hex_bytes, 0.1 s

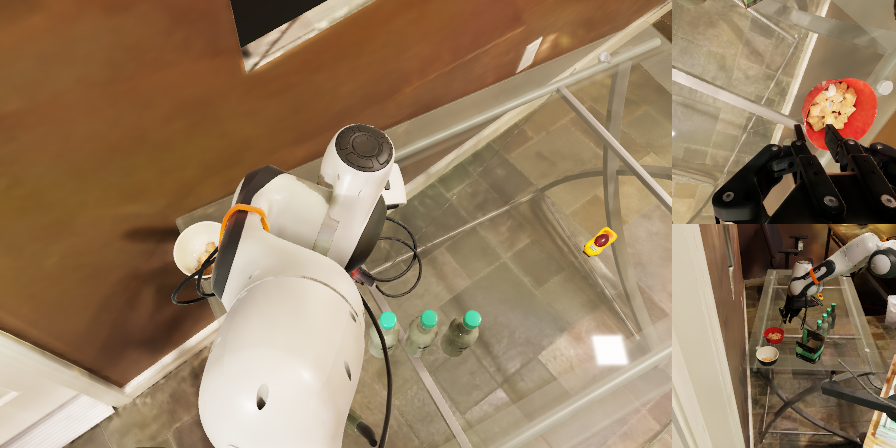R -13 841 421, -13 98 17, -83 -20 53, 28. Camera 958, 0 89 45, 100 1 0

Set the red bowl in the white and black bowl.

7E67F181C7EF81B7EDAD6
